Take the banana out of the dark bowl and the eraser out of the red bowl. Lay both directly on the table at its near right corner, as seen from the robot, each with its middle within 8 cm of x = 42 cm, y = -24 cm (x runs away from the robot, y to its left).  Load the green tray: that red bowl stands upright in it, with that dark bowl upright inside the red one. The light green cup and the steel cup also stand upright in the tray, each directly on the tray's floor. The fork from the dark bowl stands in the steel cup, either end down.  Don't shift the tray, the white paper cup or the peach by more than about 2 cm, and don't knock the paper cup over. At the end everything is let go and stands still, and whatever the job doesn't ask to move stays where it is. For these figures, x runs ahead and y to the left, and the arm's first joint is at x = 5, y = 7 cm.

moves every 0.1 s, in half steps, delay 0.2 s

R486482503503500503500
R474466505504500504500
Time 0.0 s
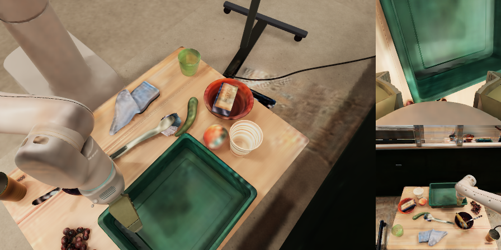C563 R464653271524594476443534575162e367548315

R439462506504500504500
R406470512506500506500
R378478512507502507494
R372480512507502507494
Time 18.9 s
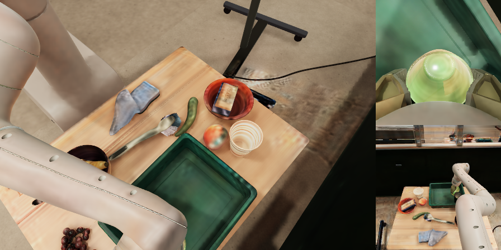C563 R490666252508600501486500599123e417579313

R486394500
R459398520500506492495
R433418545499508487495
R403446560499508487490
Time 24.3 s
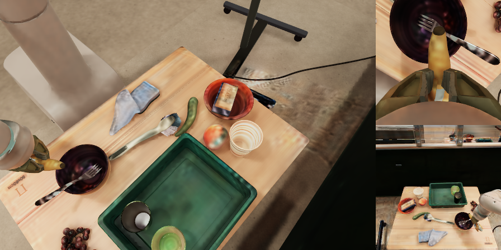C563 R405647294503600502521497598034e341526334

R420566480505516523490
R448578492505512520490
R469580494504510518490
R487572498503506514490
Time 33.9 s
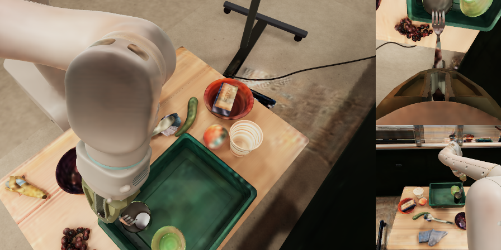C563 R467612260476588459415501553018e404529330

R490596496509502497490e510524485
R489594497509502497490e513522488
R492582497507500499490
R494568497
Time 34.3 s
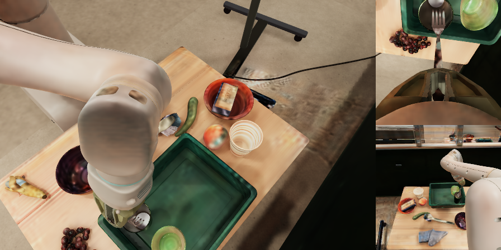C563 R466629259479591464415501552018e405533327

R490560498504502499490
R494544500
R493534498503500500490
R496520498
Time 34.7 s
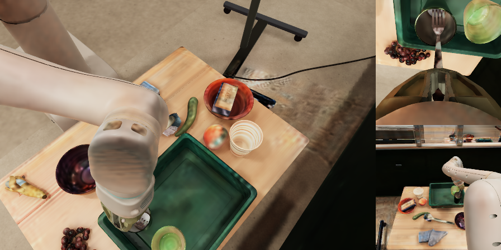C563 R466637259480592466415501553018e406536326

R496512501
R499506501
R499506501
R499504501
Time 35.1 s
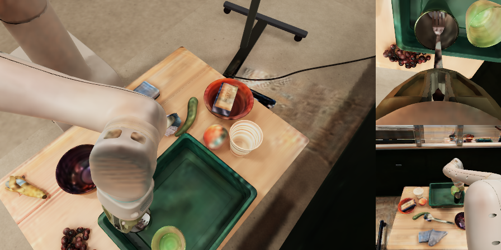C563 R465640259480592466415501552018e406538325

R499504501
R497504500
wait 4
R501500501500500500540
R501498501500500500540
R501498501500500500540
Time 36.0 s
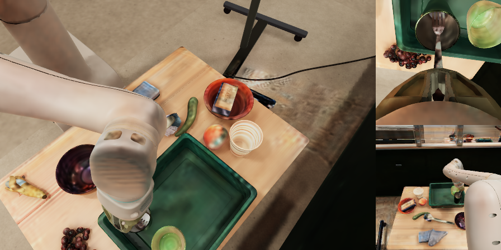C563 R465640259480592466415501553025e406538325

R501498501500500500528
R500498500500500500514
R500498500500500500505
hold
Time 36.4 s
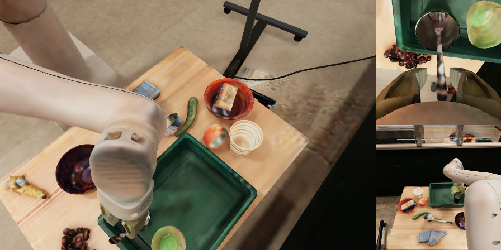C563 R465640259480592466415501553073e406538325

hold
R508476514503498500500
R518454527
R547456563504496496500
R569472592507494493500
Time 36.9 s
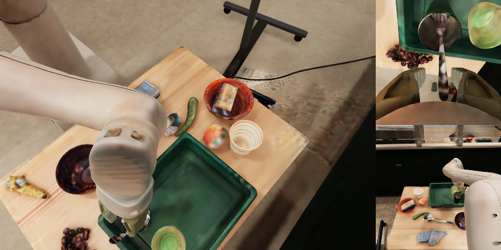C563 R467635263480593468415500552074e407536326

R580496612509490495508
R581512616507490496508
R582520621507492496509
R584520622507492496505
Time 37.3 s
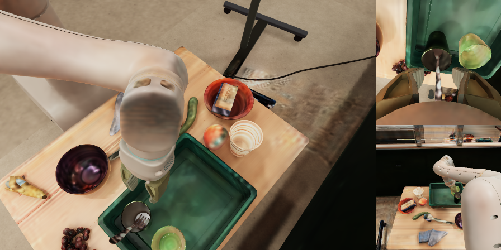C563 R479635281484594471413500549081e411533330

R582520621509490497507
R582522621509490497505
R582526621507492496507
R582526623507492496505
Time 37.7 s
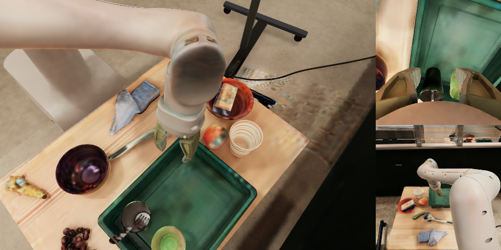C563 R495638305488596476410500545090e420534335

R581526622509490497507
R582526623510490496505
R582526623510492496506
R582526623509492497500
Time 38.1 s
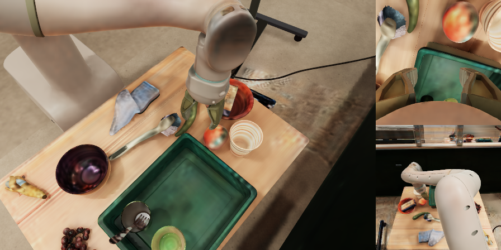C563 R511643328492598481408500540099e432537341

R578530619507492496506
R575534616506492497505
R553542582506492497500
R533552552507494499500
